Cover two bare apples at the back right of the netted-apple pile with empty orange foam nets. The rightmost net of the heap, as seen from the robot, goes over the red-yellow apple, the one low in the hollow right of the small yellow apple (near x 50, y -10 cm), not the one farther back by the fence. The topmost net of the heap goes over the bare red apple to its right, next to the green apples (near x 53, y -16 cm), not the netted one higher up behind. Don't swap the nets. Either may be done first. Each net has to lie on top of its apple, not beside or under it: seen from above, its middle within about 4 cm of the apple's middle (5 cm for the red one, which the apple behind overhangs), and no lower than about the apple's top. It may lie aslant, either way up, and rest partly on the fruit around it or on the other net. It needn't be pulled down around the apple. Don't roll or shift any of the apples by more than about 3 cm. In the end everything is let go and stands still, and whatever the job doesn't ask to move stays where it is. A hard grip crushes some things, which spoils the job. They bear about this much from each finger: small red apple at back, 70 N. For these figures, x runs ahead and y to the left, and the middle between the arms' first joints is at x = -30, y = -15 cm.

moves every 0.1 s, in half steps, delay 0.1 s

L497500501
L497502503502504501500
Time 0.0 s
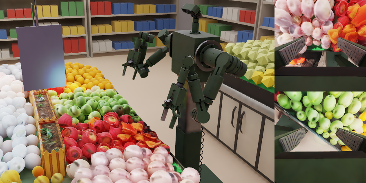C521 R480689818472595487417483554087e505674858 L536686607471595488464501593087e584673612

L497502503
L497502503500502500500
L492504505502508501500e514498480
L488506509504512501500e520498475
L482510515505518504500
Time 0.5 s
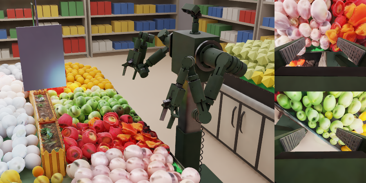C521 R480689818472595487417483554086e505674858 L534687608469595491470499595087e586673610

L470512523509526505500
L461518531512534509500
L453520536512540513500
L452522538512542515500
L451524540511542517500
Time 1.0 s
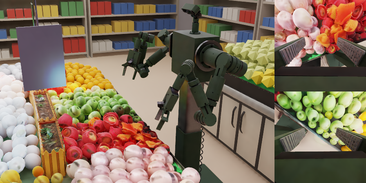C521 R480689818472595487417483554086e505674858 L523691617461591511503489599087e592676609

L450524539510542521500
L450524539509542522500
L452524538508540524500
L451524540509538527500
L451524540509536529500
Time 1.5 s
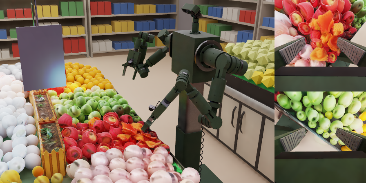C521 R480689818472595487417483554086e505674858 L508696628451579538546486588087e600681611

L450522539505536532500
L454522534504530529500
L461520531505526527500
L470514525503520520500
L476510519503514516500
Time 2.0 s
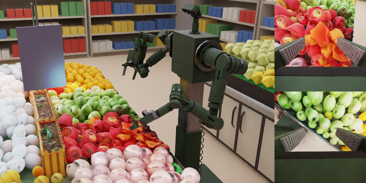C521 R480689818472595487417483554086e505674858 L495702638446561558573500568087e602684615

L488504510501506509500
hold
hold
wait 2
L497508503
L494516506
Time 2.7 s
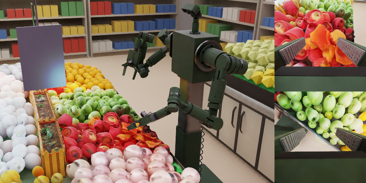C521 R480689818472595487417483554086e505674858 L493703640445558560575503566087e602685616

L489528513
L485538518
L487536519
L488530517
L488520515
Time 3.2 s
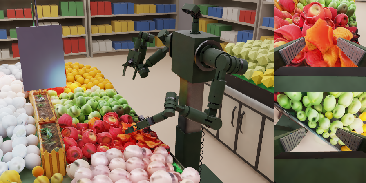C521 R480689818472595487417483554086e505674858 L489711644445558559575503566087e602686619

L489514513
L493508508
L497502503
L497500501499500502493
L500500500499500502493
